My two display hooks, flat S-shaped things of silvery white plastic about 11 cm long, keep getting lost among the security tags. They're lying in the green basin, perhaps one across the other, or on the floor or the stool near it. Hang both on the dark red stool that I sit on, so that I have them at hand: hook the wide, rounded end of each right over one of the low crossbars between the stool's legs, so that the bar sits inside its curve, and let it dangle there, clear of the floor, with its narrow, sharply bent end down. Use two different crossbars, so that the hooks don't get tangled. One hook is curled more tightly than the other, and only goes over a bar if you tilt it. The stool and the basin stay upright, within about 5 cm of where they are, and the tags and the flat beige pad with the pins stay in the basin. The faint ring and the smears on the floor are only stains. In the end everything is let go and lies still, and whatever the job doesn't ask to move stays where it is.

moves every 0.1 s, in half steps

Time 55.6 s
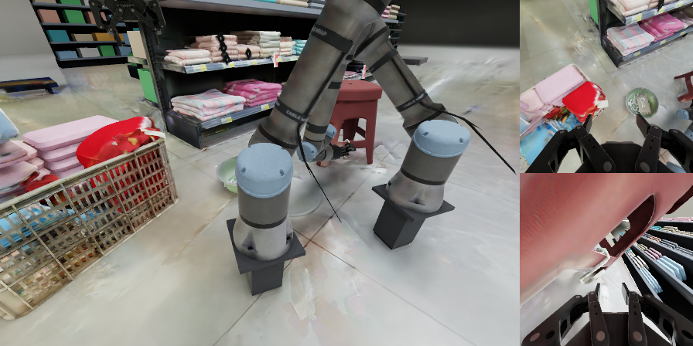C533 R619630505586518547542422453046 L420510420485587547594498533087

R490492491
R495494495
R497496497
hold
hold
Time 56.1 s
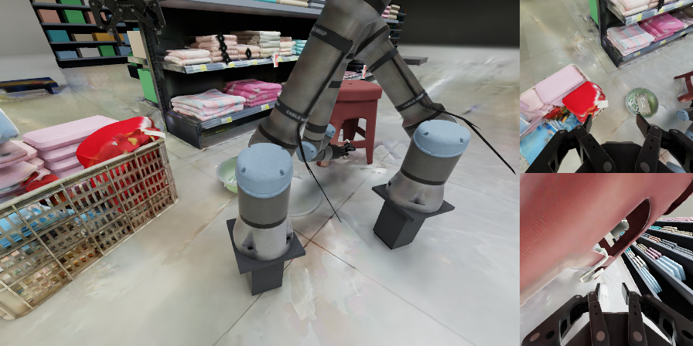C533 R618629503586518547542422453046 L420510420485587547594498533087

hold
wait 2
R499480494 L510520509498502500492
R499458487 L518540517494502499492
R496404491495496505500 L540586537486506497485
R491356496491494512500 L560626556481510495485
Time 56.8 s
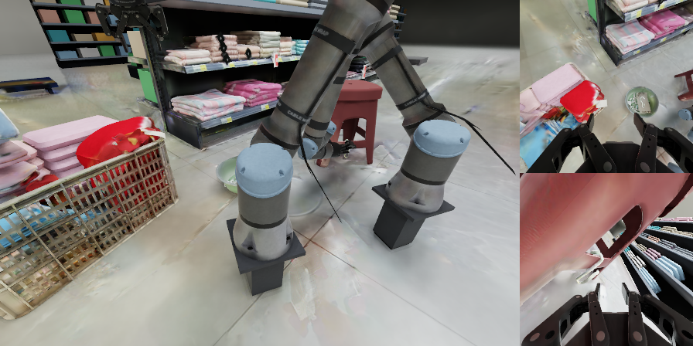C533 R618625503586519547542422453046 L421513421486588546595498532080

R488318499482486522500 L577660572473514491484
R484294500475480533500 L587682583467518490485
R483284496471474542500 L592694588464520487484
R482280489468470548500 L593698591462522487484
R480278483466466553500 L593700591461524484484
